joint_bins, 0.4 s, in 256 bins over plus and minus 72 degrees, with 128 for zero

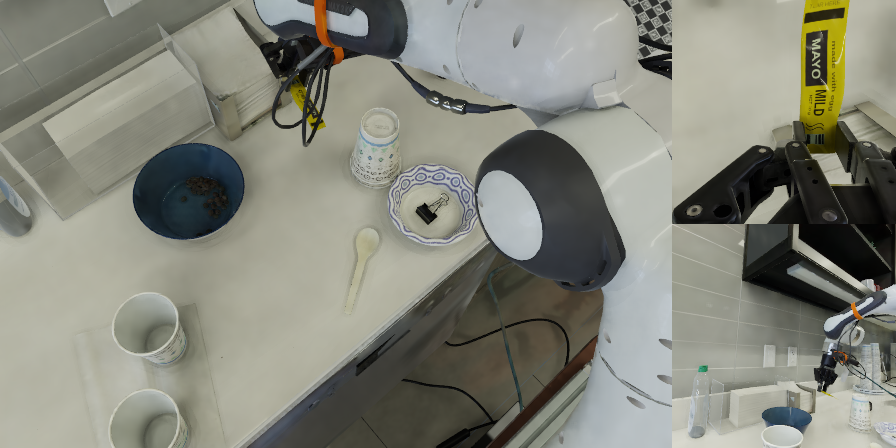R joints -27 30 16 -89 5 122 -3, 699 -124 124, 10 19 -98, 20 96 21, 28. Camera 165 233 882, 34 -29 -89, -64 -77 0

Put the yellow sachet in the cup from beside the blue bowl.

123 119 136 117 141 132 113 0
